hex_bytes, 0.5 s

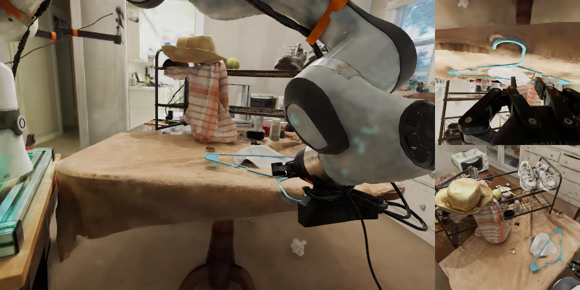R 179 185 537, -9 46 88, -99 7 -13, 33. Camera 238, 1 23 97, 100 -6 0

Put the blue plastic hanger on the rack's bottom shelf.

8E481A8B67F880280BAA8
